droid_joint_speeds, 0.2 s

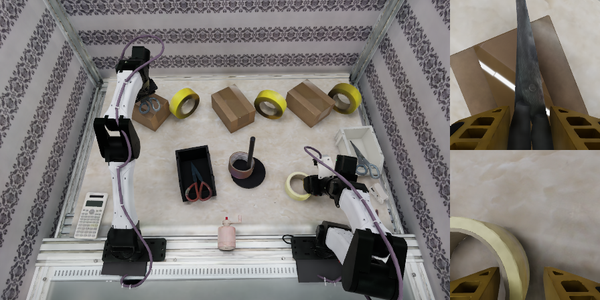R joints -12 57 19 -24 -18 -16, 219 -301 36, 49 21 -84, 17 -98 -14, 31. L joints 1 140 137 -66 -14 -36, 556 328 123, 36 25 -90, 60 -80 1, 29. Camera -169 3 961, 49 1 -87, -1 -100 -1

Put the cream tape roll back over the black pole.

[0.00, 0.00, 0.00, 0.00, 0.00, 0.00, 0.67, -0.01, -0.02, -0.18, 0.15, -0.03, 0.00, 1.00]
